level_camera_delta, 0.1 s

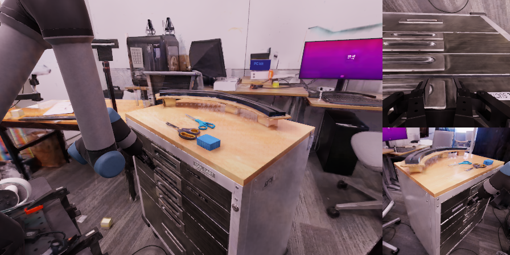R -194 459 687, 36 88 30, -65 0 76, 36. Camera 294, -1 39 92, 100 3 0

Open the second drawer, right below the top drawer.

R505506501500500500501
